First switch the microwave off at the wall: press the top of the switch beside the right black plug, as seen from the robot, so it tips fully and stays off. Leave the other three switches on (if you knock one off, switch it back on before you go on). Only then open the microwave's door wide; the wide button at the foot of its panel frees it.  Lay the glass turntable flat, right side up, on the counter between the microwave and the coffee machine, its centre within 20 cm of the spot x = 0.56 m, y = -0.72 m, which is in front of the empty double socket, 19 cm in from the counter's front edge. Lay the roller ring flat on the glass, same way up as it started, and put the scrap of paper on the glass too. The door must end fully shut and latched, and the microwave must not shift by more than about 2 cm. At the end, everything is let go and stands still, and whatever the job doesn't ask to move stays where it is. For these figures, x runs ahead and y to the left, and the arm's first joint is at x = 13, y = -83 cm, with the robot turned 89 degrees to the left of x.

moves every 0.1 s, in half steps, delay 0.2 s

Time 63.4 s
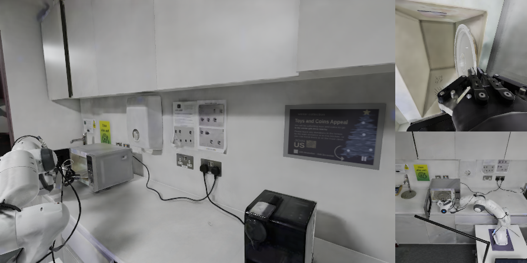C507 R288621588546529584488596474009e322555445

R500498494
hold
hold
R502498501505500504514
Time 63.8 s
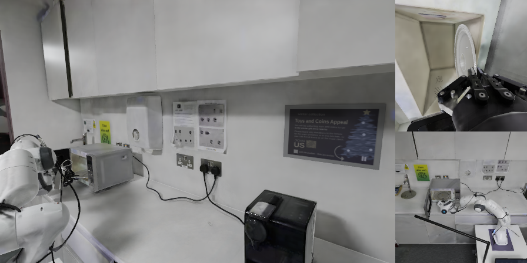C507 R287621586546529584488596474009e322554444

R502500501505500504507
R502502501504500501524
R501512498499500502515
R501520496497500501513
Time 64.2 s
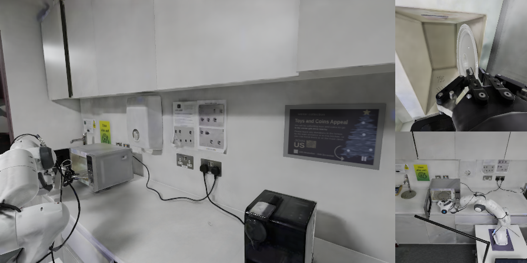C507 R287619587546527585488596476018e322553444

R498524495
R498526495
R498524495
R497522497
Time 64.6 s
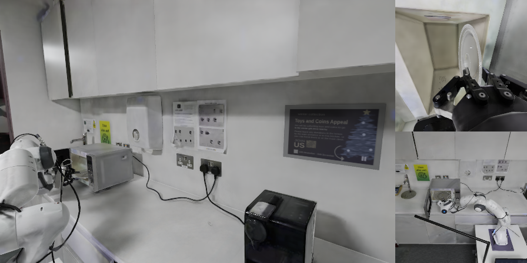C507 R288618587546526585488597477033e322553444

R494518498
R494514500
R495510502
R497508503
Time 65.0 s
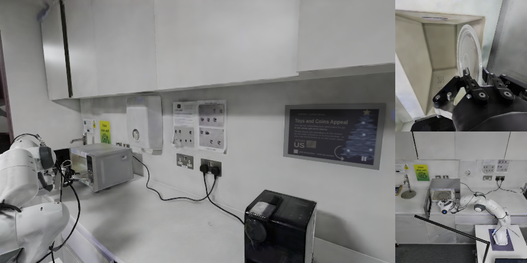C507 R288620586546527585488596476033e322553444

R499508504
R499508504
R499508504
R498506506
R498506506
R499506504
R499506504
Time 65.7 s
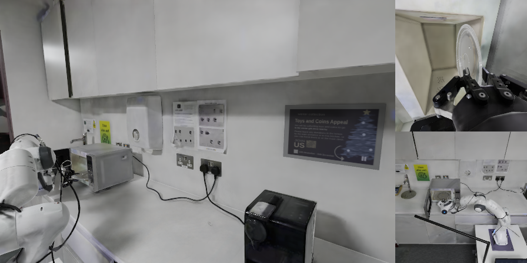C507 R288620586546527585487596476033e322553444

R500506504
R501504503
hold
hold
